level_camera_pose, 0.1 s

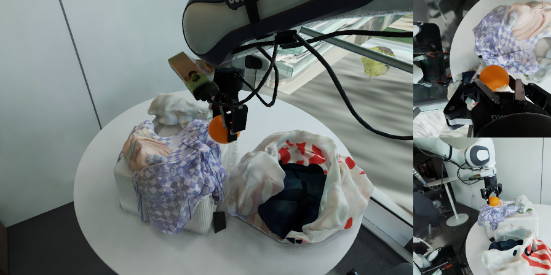R 40 393 496, 1 100 -3, -39 3 92, 73. Camera 706, 0 64 77, 100 0 0
R510598374501600497461503592073

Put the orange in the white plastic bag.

R515599352500600500461500592033
